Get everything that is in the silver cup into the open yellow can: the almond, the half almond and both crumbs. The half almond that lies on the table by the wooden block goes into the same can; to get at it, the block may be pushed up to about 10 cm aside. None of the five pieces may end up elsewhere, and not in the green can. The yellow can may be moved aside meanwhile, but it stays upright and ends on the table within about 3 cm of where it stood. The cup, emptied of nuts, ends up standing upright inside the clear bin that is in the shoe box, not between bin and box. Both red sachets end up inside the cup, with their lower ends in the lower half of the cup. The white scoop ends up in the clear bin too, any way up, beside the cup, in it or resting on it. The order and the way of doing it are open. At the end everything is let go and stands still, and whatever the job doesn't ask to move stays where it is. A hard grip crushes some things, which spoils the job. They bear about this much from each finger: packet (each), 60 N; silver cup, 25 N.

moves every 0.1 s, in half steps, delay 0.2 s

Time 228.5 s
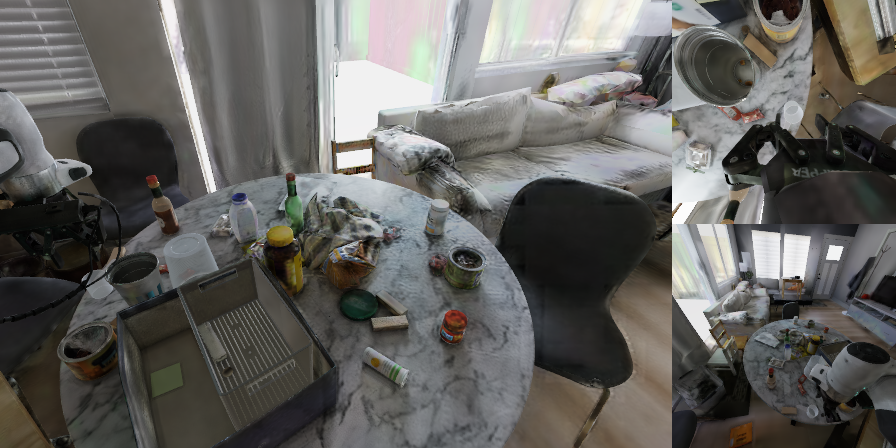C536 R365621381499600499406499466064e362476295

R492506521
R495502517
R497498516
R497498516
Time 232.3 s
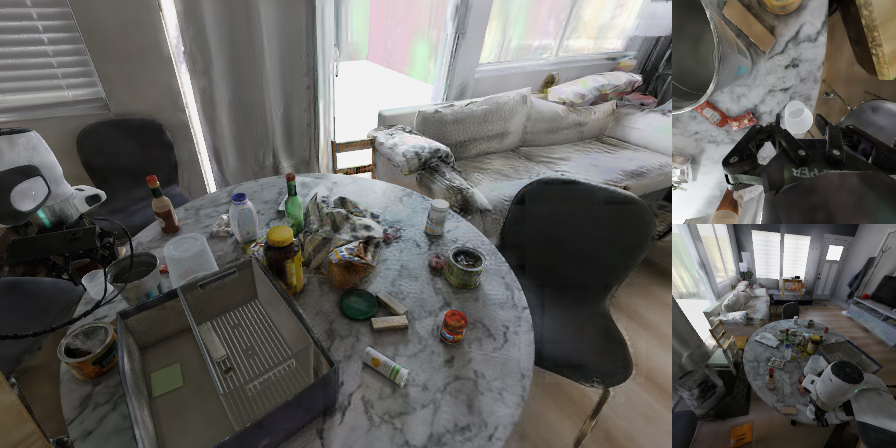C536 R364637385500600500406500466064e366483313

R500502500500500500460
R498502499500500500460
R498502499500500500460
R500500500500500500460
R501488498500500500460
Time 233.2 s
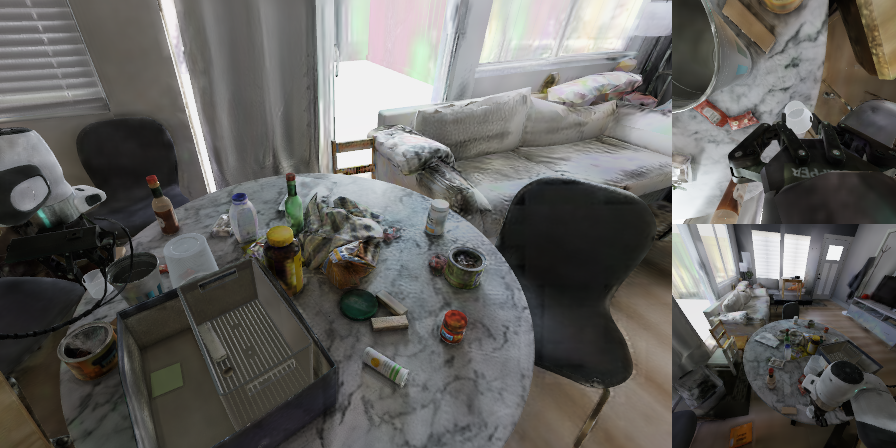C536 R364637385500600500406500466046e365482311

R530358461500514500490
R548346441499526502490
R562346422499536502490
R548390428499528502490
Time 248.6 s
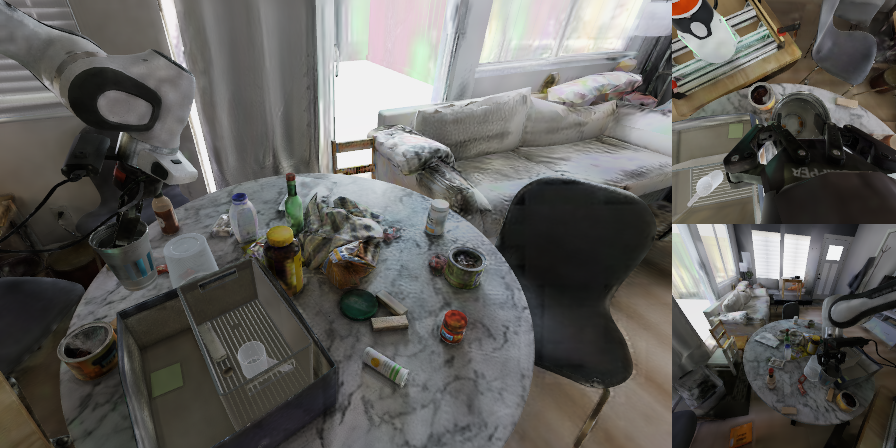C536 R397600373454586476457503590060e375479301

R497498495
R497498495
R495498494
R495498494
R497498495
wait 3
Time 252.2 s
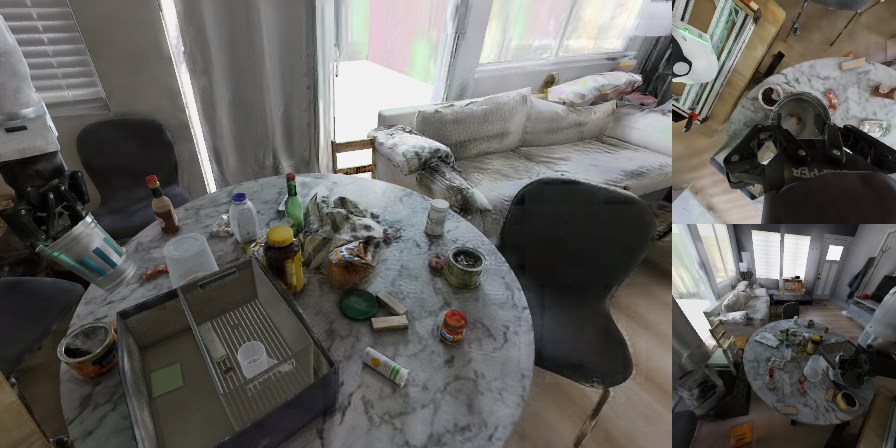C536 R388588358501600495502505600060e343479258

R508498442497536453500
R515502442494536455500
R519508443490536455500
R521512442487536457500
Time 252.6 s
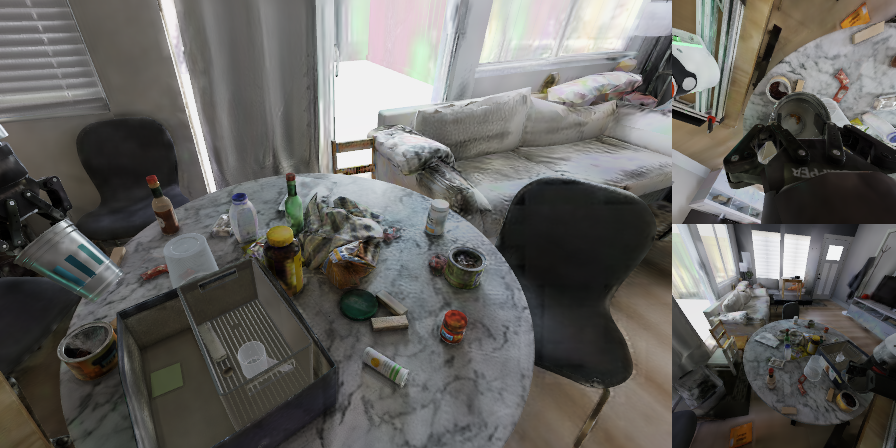C536 R387589351522597492521503598060e332485250

R520514445485536458500
R521518448482536460500
R520520452480538461500
R519524456477538464500
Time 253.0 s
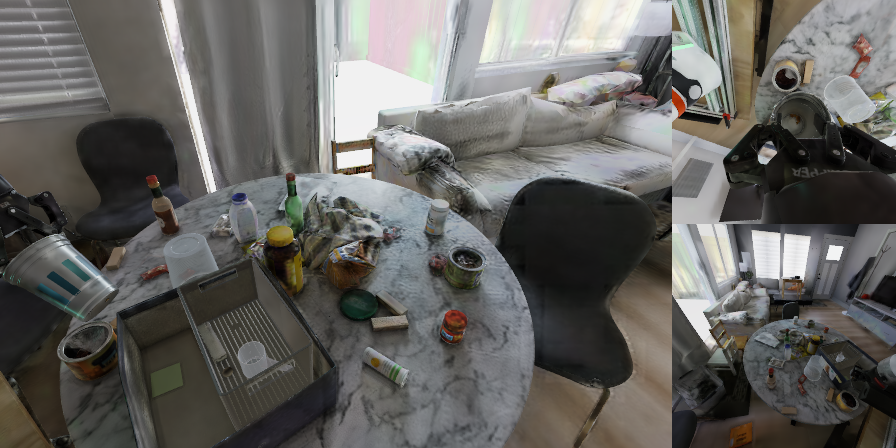C536 R389592344540590482539501592060e324489251

R515530461474540468500
R511536468473540471500
R507540477474542476500
R501546484473544480500
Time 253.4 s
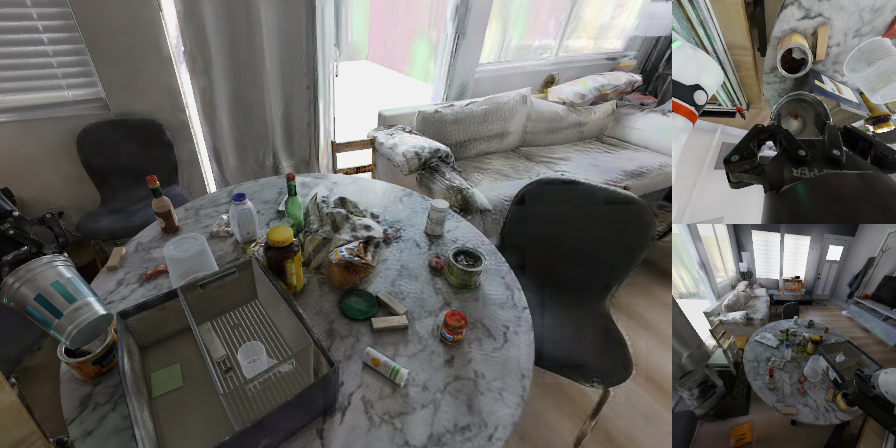C536 R393597336553578466556499583060e319489261

R495556488479546492500
R491562495485546500500
R487554501491540508500
R484546504493534510500
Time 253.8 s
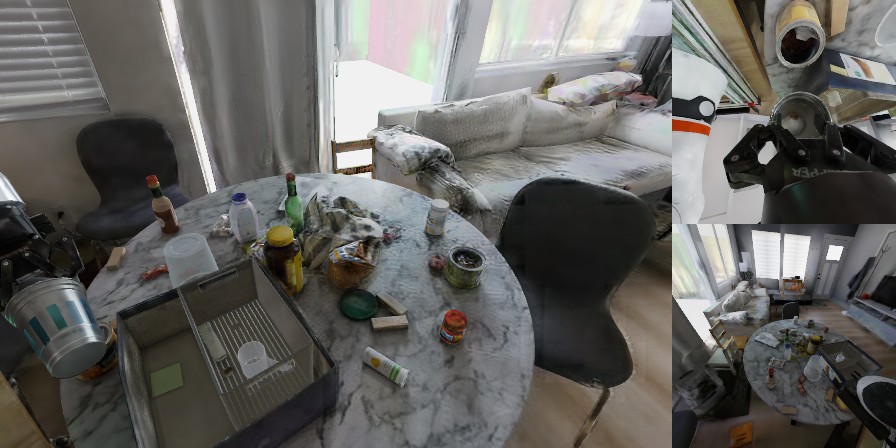C536 R396604331552568448572497569060e321486278

R483538510495528509500
R482532512496522507500
R482526512496518507500
R484520512496514507500
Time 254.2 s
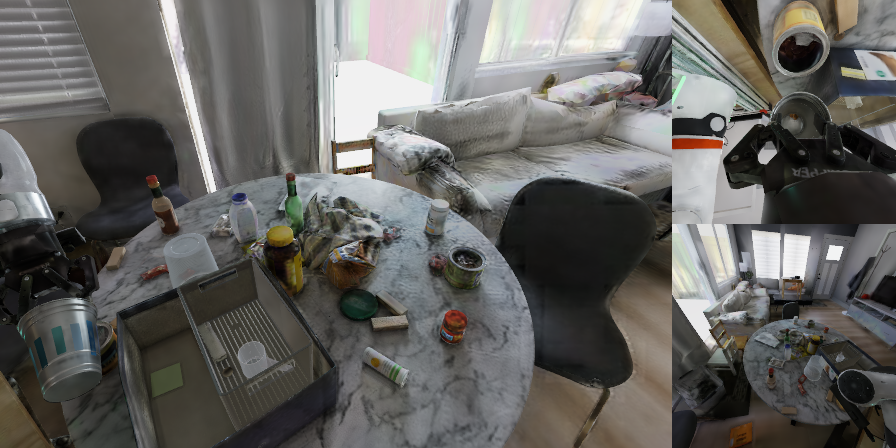C536 R396611330543568440582499557060e329482292

R486518513498512508500e536496540
R488516513498512508500e527500537
R489516516498512506500
R487512515500510506500
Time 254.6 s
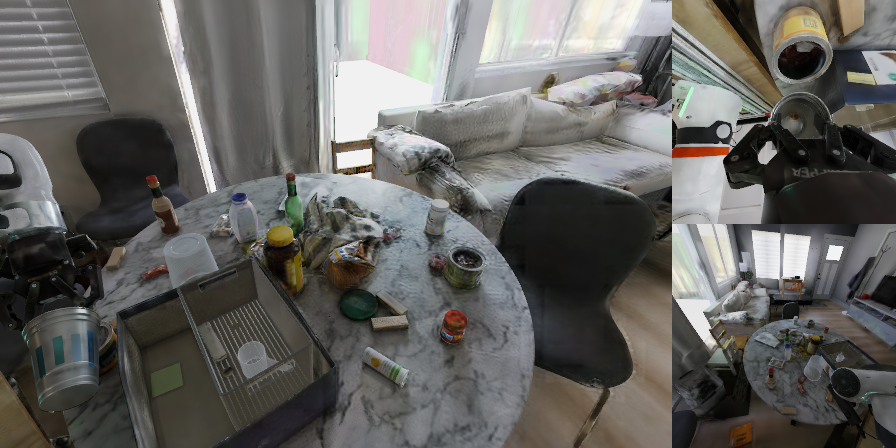C536 R395615329539567437586500552060e334482298

R485508516500508508500
R482504518502504509500e507502512
R482504518502504509500e506500508
R482502518502504509500
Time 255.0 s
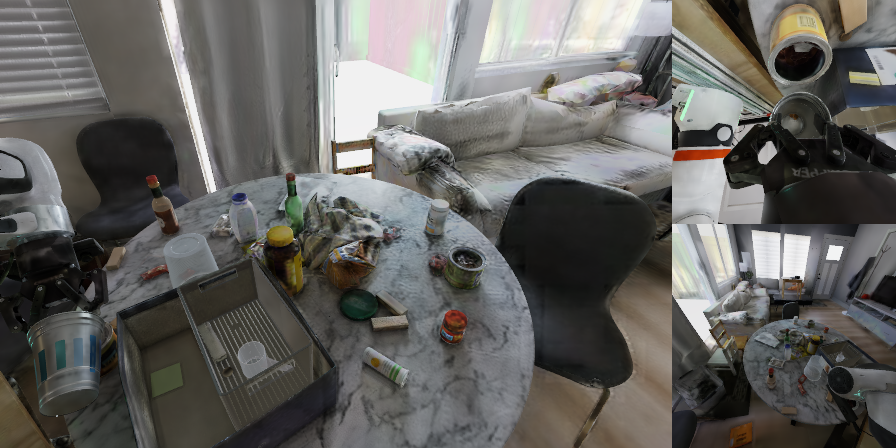C536 R396616329537566435587499549060e335482300

R484502518502502509500
R487500515500502506500
R491498508498500506500
R495498503
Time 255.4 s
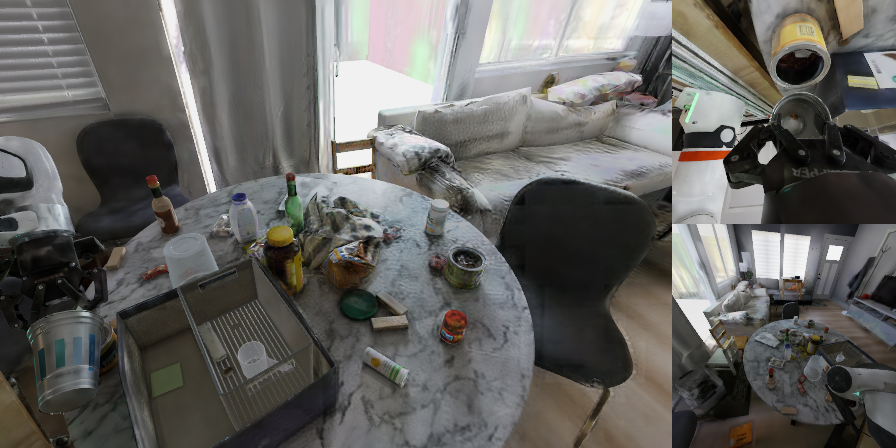C536 R394617331535568436588500548060e335482301

R497498497
R499496496
R499498496
hold
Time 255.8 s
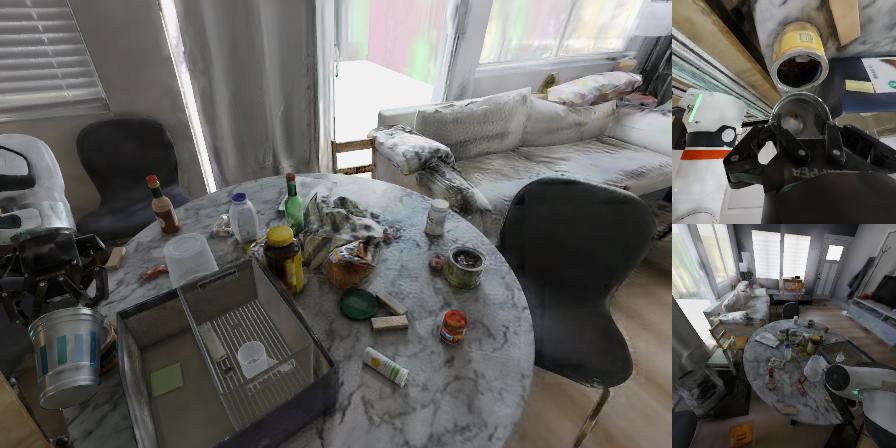C536 R394617331534568435588502548060e336482302

hold
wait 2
R499500502495500496500
R497500503488500492500
R496500505482500489500
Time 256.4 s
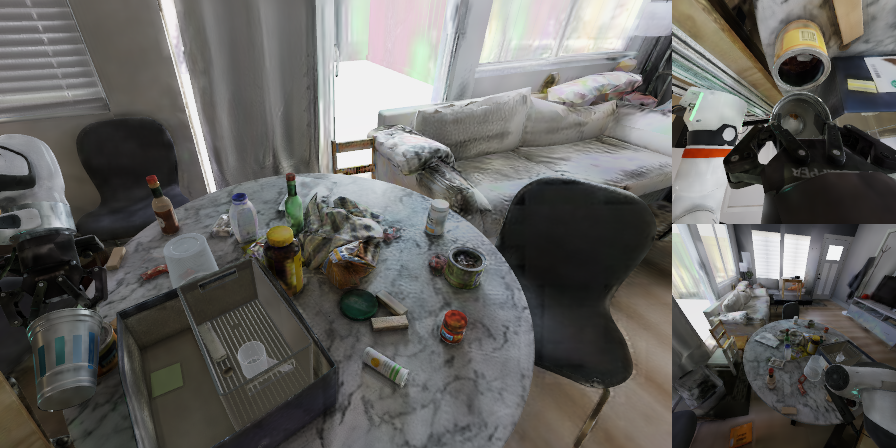C536 R393617331534567434588503548060e336483303

R498500506482500484500e438546551
R502496509475502478500e411568562
R507492510468500472500
R511490513463496471500
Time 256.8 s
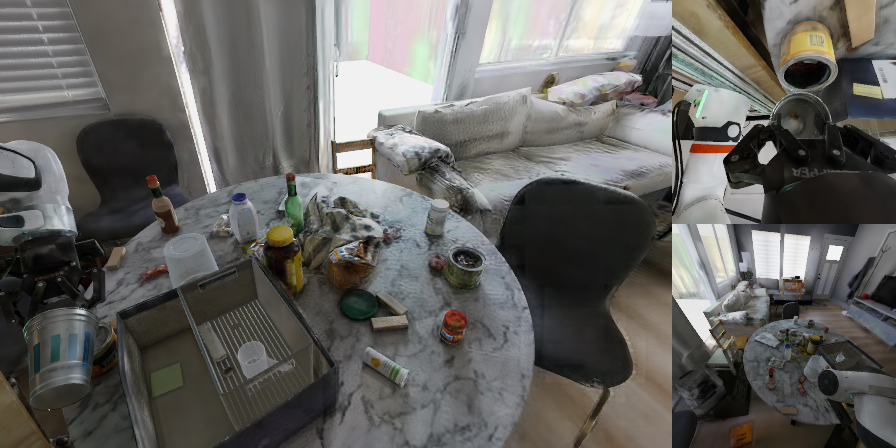C536 R391617331534561428588505547060e333487309

R514490517461496470500
R516492517463496471500
R515494519466496474500
R515496521470496475500
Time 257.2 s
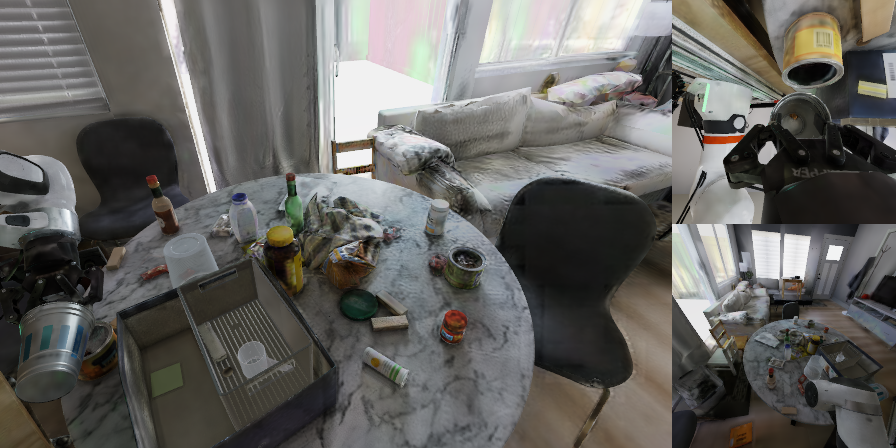C536 R389615332540543419589504546060e323496317

R513498520471496477500e432602547
R514498517480498484500e447580533
R515500515487498488500
R515500513495498490500
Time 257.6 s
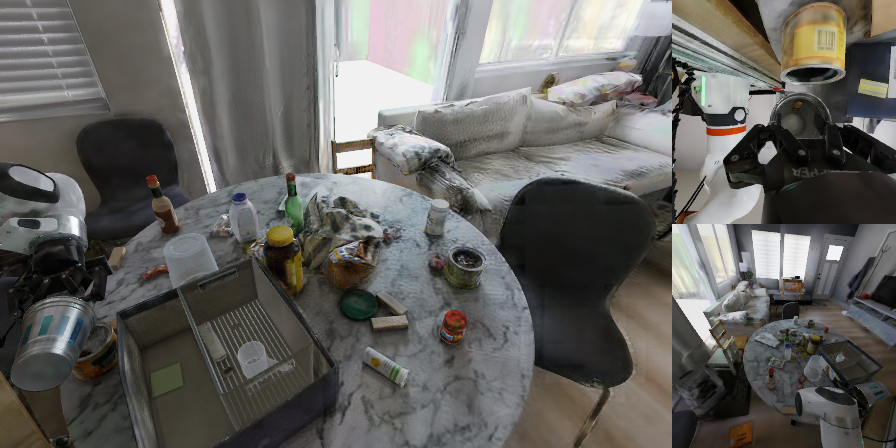C536 R389615333544528415588503547060e316506324

R512498510498498493500
R510498507500498494500
R509496507
R509498505
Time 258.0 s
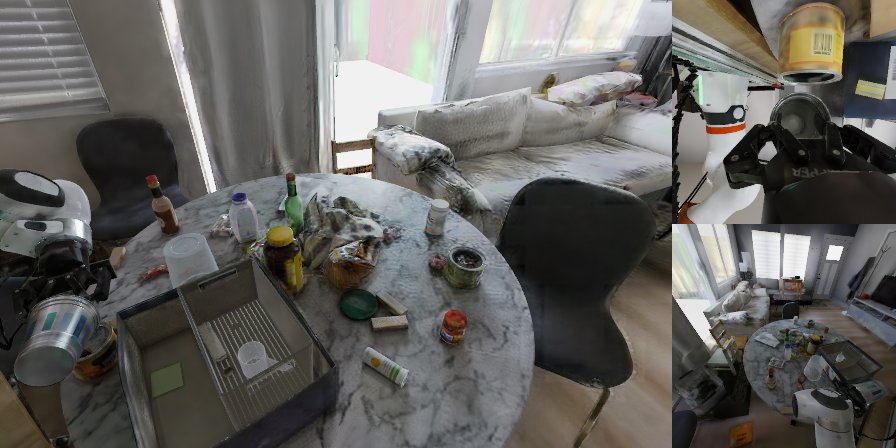C536 R390615334545525414588502547060e313511326

R507498504
R506496502
R504496501
hold
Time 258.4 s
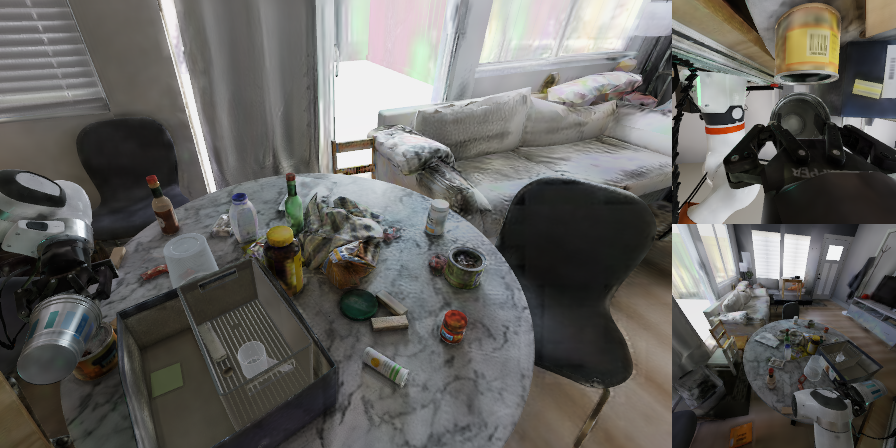C536 R391615335546524414588501547060e312512326

hold
hold
hold
hold
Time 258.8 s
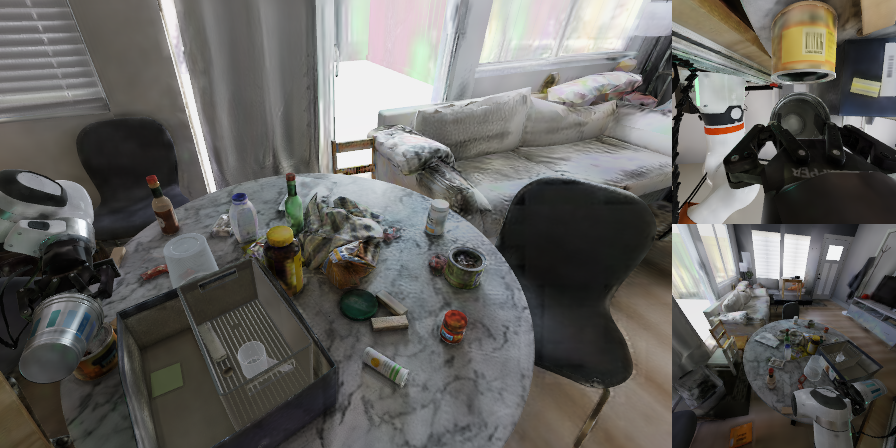C536 R391615335546524414588500547060e312512326

hold
hold
hold
hold
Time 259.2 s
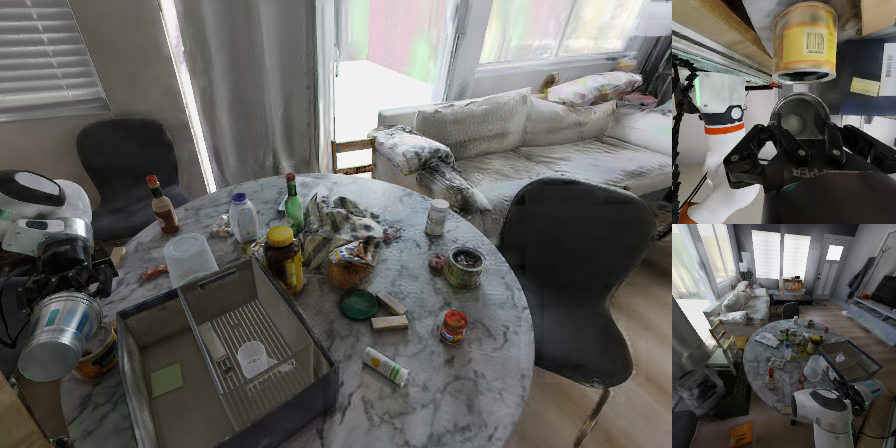C536 R391615335546524415588500548060e311511324

R498476501509492507500
R493448504519484514500
R497430516529476521500
R500426521537472529500e577346368
R507438521539470538500e612340364
R513454518538470542500
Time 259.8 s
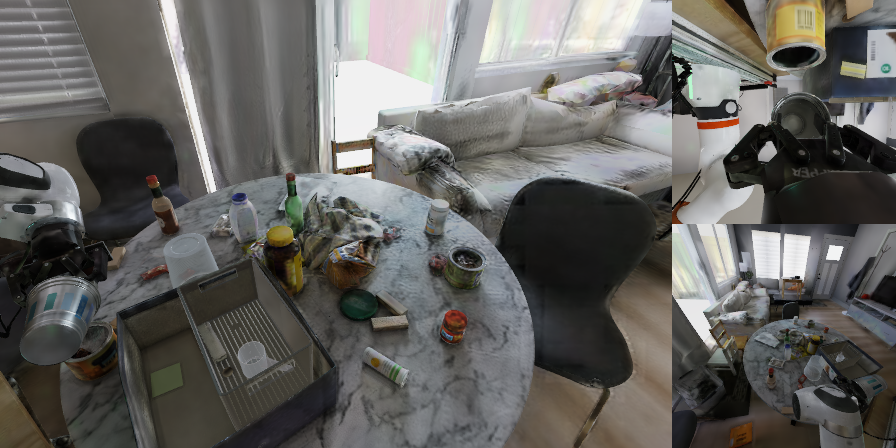C536 R392604340553533422583497555060e313503314

R523470515535470543500
R527484514531470544500
R531490515529468544500
R536490519528468539500
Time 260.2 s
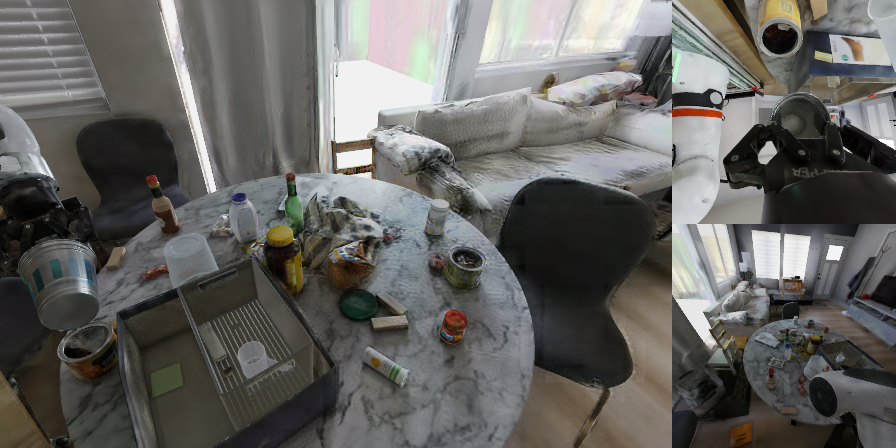C536 R395592345555557439575498566060e322487294

R544482519527466535500
R549476518528466533500
R552474515528468533500
R553476511528470533500
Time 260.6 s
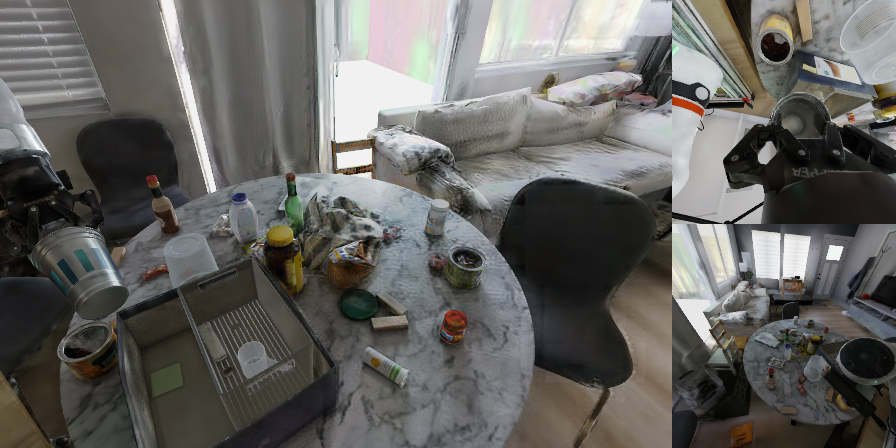C536 R401588349548576456564504577060e327482280

R556480508526470532500
R557484506525470534500
R557490506523470536500
R557496506522472538500
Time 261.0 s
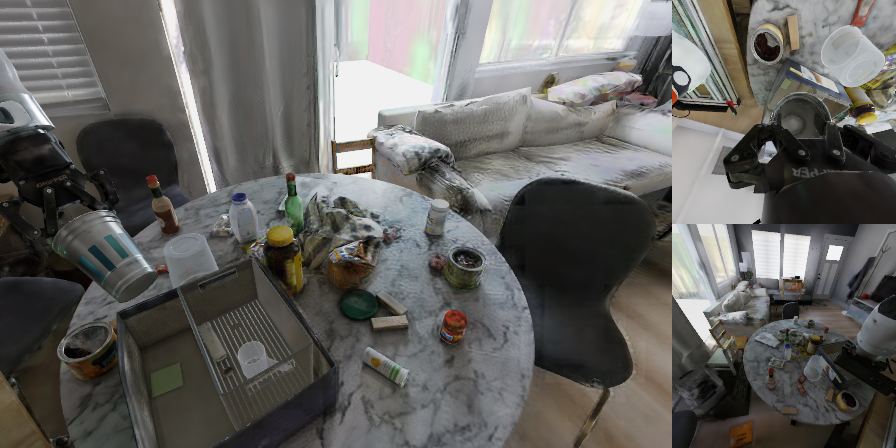C536 R410582351538589474551503586060e328482271

R557502506520472539500
R559506506518472540500
R559512511514472544500
R563514518514472546500
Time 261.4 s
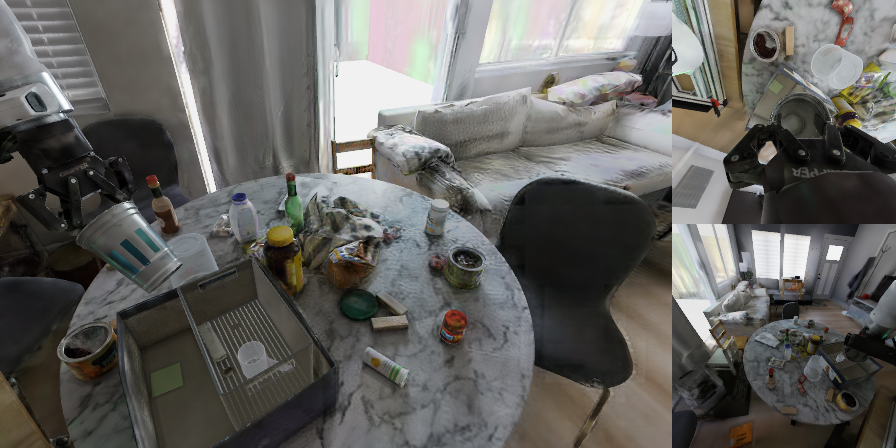C536 R419578351523597489536502593060e334480268

R567520521511474547500
R569526522507474548500
R569534520503474549500
R571538520503474549500
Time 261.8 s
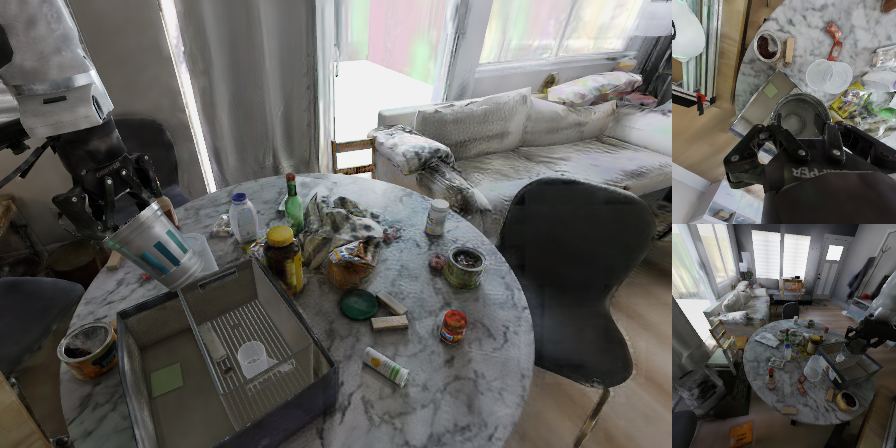C536 R428578351503600499521500598060e345477271

R573546521500474550500
R575552522498474549500
R573562521496476549500
R569566522495478546500
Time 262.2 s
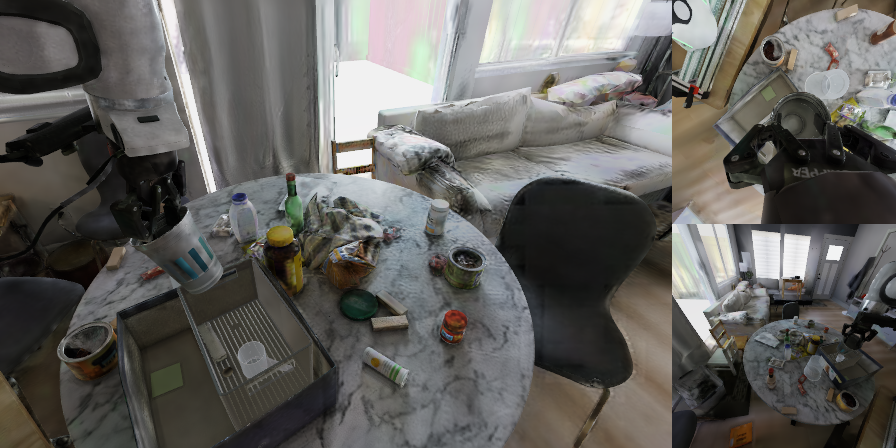C536 R437581352480598501506500600060e362475280

R559562519493484538500
R547558516493488531500
R536552512493492525500
R528546510494496521500
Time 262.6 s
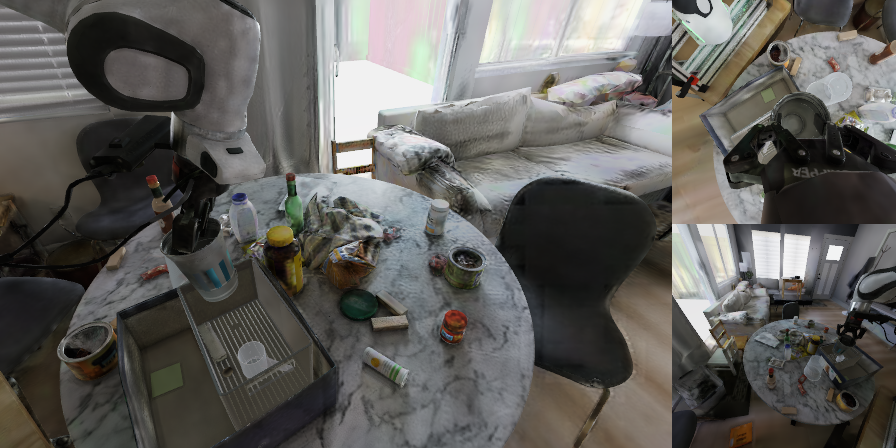C536 R444588354462593497494501600060e378478291

R523540507495498517500
R520536504496500515500
R516534503496500513500
R515534500496502513500
